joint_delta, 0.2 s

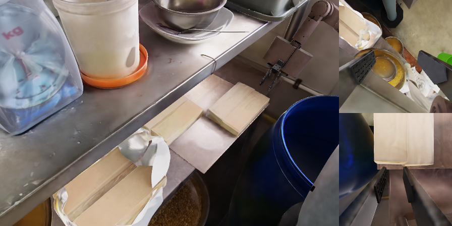R joints -93 33 109 -79 80 96 -109, 376 -583 74, 15 39 -91, 99 0 16, 30. L joints -2 55 -54 -105 -117 138 50, 302 436 431, -4 -6 -100, -70 71 -1, 82. Camera 126 277 775, 46 -49 -74, -73 -68 0

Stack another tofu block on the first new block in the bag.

R497517489512486480487499
